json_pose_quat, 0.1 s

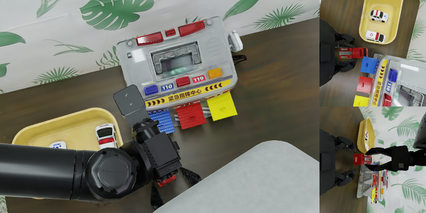R 184 27 55, 94 22 -25, 23 -97 -1, 65. L 229 43 84, 4 0 -100, 17 -99 0, 42. Camera 165 51 1013, 18 -6 -98, -29 -96 0
{"right": {"position": [0.184, 0.027, 0.055], "rotation": [0.072, -0.787, -0.088, -0.606], "gripper": 0.065}, "left": {"position": [0.229, 0.043, 0.084], "rotation": [0.001, -0.996, -0.086, -0.018], "gripper": 0.042}}

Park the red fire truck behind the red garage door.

{"right": {"position": [0.184, 0.027, 0.054], "rotation": [0.071, -0.788, -0.089, -0.606], "gripper": 0.066}, "left": {"position": [0.230, 0.040, 0.074], "gripper": 0.031}}
